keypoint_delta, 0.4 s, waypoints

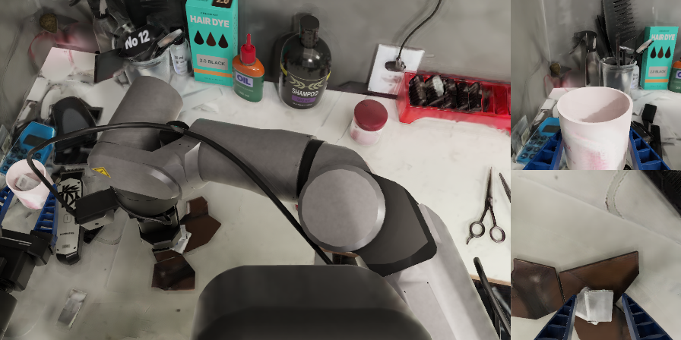R -121 835 364, 0 100 0, -23 0 97, 42. L -307 750 390, 20 0 98, 98 0 -20, 53. Camera 857, 1 87 49, 100 -1 0

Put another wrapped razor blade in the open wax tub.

R500502499499500505501500496 L500500500460500508541500492
